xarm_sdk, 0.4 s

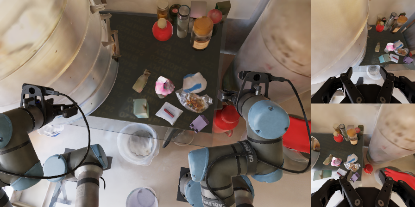R 377 -376 930, 47 -2 -88, 0 -100 3, 88. L 257 229 938, 46 -1 -89, -4 -100 -1, 87. Camera 139 -179 1681, 21 11 -97, 15 -99 -8
right.set_servo_cartesian([377.3, -376.4, 929.5, 178.3, -28.0, 0.8])
right.set_gripper_position(850)
left.set_servo_cartesian([256.7, 228.9, 938.5, -179.2, -27.1, -2.5])
left.set_gripper_position(848)

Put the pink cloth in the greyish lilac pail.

left.set_servo_cartesian([261.5, 183.1, 937.8, -175.0, -17.5, -26.1])
